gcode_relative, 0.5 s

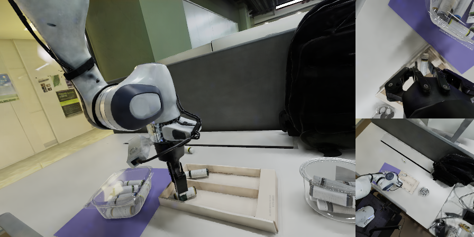R 483 -78 29, -2 0 -100, 73 69 -1, 36. Camera 154 -334 341, 82 52 -24, 48 -85 -22

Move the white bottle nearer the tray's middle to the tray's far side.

G91 G1 X0.6 Y-0.5 Z-0.6
